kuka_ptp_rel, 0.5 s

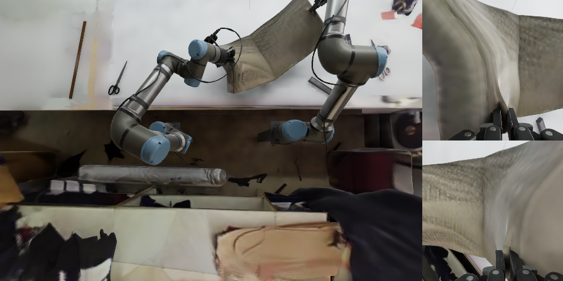R joints -97 -129 -44 -125 120 -45, 636 -473 299, -32 55 -77, 39 -67 -63, 10. L joints -117 -85 -114 -43 71 -61, 386 -44 297, 28 -50 -82, 41 -71 57, 10. Camera -101 -12 1283, 4 8 -100, 0 -100 -8

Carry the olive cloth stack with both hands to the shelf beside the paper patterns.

R: PTP_REL {A1 0.87, A2 1.72, A3 0.72, A4 -1.93, A5 0.33, A6 0.91}
R: GRIP(0.4)
L: PTP_REL {A1 -0.97, A2 -0.20, A3 3.87, A4 -3.40, A5 0.48, A6 -0.90}
L: GRIP(0.3)
